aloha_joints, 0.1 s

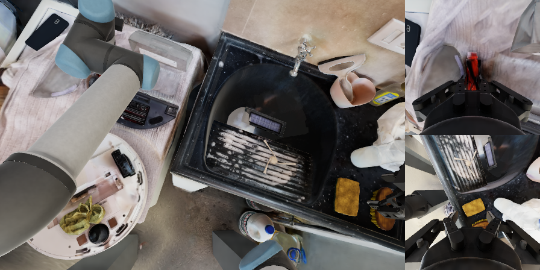R joints -235 -109 123 -103 -90 -105, 306 -505 360, 0 0 -100, 76 -64 0, 74. L joints -199 -47 77 -119 -78 -9, 745 249 165, 5 20 -98, -16 -96 -21, 28. Camera 311 17 935, 23 -12 -97, -3 -99 12
[-3.472, -0.818, 1.351, -2.083, -1.360, -0.161, 0.32, -4.095, -1.910, 2.145, -1.805, -1.571, -1.824, 0.87]

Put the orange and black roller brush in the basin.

[-3.467, -0.784, 1.278, -2.078, -1.354, -0.156, 0.00, -4.095, -1.910, 2.145, -1.805, -1.571, -1.824, 0.87]
